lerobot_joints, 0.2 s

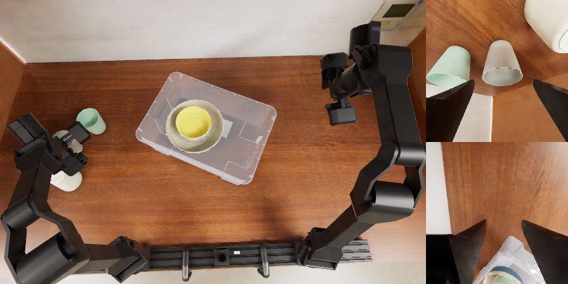R joints -9 111 109 -72 0 77, 424 -313 215, 29 -5 -96, -96 -8 -28, 50. L joints 35 95 57 -15 -4 175, 338 497 115, 46 40 -79, -65 76 0, 85. Camera 66 28 794, 36 -1 -93, -3 -100 0
{"right_j1.pos": -8.7, "right_j2.pos": 111.0, "right_j3.pos": 109.5, "right_j4.pos": -71.8, "right_j5.pos": 0.3, "right_j6.pos": 77.0, "right_grip.pos": 58, "left_j1.pos": 35.0, "left_j2.pos": 94.9, "left_j3.pos": 57.2, "left_j4.pos": -14.9, "left_j5.pos": -3.7, "left_j6.pos": 175.4, "left_grip.pos": 99}

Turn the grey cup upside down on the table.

{"right_j1.pos": -8.7, "right_j2.pos": 111.0, "right_j3.pos": 109.5, "right_j4.pos": -71.8, "right_j5.pos": 0.3, "right_j6.pos": 77.0, "right_grip.pos": 57, "left_j1.pos": 35.0, "left_j2.pos": 97.3, "left_j3.pos": 57.3, "left_j4.pos": -12.6, "left_j5.pos": -4.0, "left_j6.pos": 175.5, "left_grip.pos": 100}
